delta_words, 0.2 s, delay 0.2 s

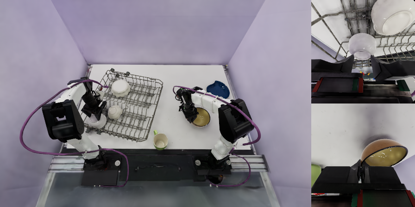R 219 804 354, 16 99 3, 94 -16 30, 7. L -371 774 367, 2 100 -7, 95 -4 -32, 61. Camera 857, 0 86 51, 100 0 0

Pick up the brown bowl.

R down 4 away 5 tipaway 1 tipleft 1 close 7 L left 4 down 6 away 10 tipaway 2 open 18
